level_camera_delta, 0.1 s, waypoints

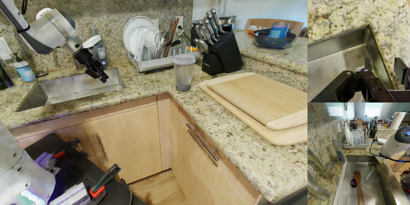R -268 302 709, 51 86 2, 0 2 -100, 39. Camera 522, -4 55 84, 100 7 0

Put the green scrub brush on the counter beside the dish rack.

R472525518496508509499
